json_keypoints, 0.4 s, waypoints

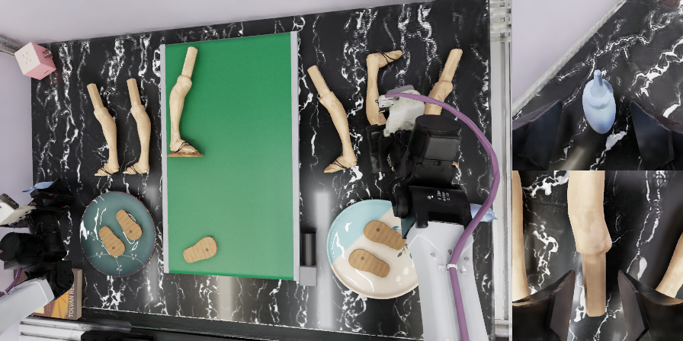R 496 -334 23, 54 13 -83, 23 -97 0, 47. L 397 489 33, 77 57 -29, 60 -80 -1, 75. Camera 453 -198 705, -1 20 -98, -1 -98 -20
{"right": {"points": [431.6, -349.4, 123.0, 488.6, -301.1, 23.3, 504.0, -366.0, 23.0]}, "left": {"points": [305.5, 420.7, 67.8, 425.8, 451.0, 32.2, 369.0, 527.6, 33.1]}}

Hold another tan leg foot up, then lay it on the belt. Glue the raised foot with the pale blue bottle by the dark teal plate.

{"right": {"points": [430.1, -349.4, 121.2, 486.6, -301.8, 21.0, 501.7, -366.1, 20.7]}, "left": {"points": [308.6, 421.5, 71.3, 430.0, 451.3, 38.5, 373.3, 528.7, 39.4]}}
